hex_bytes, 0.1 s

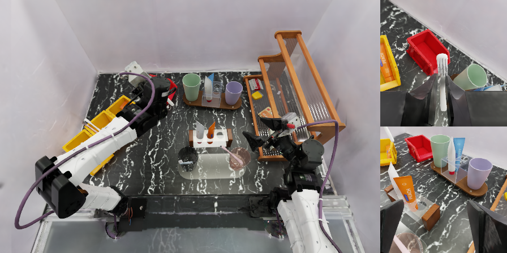R 224 622 369, -60 -5 80, 80 1 60, 90. L -150 547 504, -33 21 92, 82 -42 39, 7. Camera 849, -2 86 51, 100 2 0

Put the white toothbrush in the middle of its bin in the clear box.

80080080080080080000B7D48AD7F67B882F80CFFF
